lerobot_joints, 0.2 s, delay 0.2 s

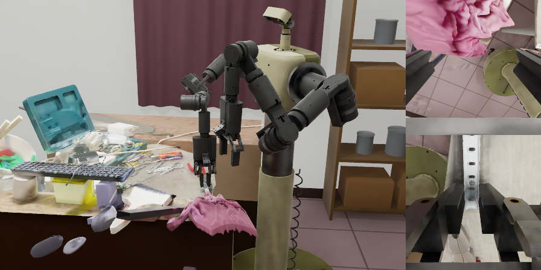R joints -31 112 31 -52 42 96 -18, 360 37 32, 1 7 -100, 98 -19 0, 15. L joints -156 -69 122 -103 -69 139 -61, 419 410 293, 2 -1 -100, 1 -100 1, 78. Camera 949 1611 857, -32 -88 -34, -94 35 0
{"right_j1.pos": -30.7, "right_j2.pos": 112.1, "right_j3.pos": 30.8, "right_j4.pos": -51.5, "right_j5.pos": 42.0, "right_j6.pos": 96.2, "right_j7.pos": -18.2, "right_grip.pos": 19, "left_j1.pos": -155.8, "left_j2.pos": -69.0, "left_j3.pos": 121.7, "left_j4.pos": -103.0, "left_j5.pos": -69.5, "left_j6.pos": 139.4, "left_j7.pos": -60.5, "left_grip.pos": 100}

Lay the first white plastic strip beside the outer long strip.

{"right_j1.pos": -28.4, "right_j2.pos": 112.2, "right_j3.pos": 30.1, "right_j4.pos": -51.9, "right_j5.pos": 44.5, "right_j6.pos": 97.0, "right_j7.pos": -17.1, "right_grip.pos": 13, "left_j1.pos": -155.8, "left_j2.pos": -69.0, "left_j3.pos": 121.7, "left_j4.pos": -103.0, "left_j5.pos": -69.5, "left_j6.pos": 139.4, "left_j7.pos": -60.5, "left_grip.pos": 100}
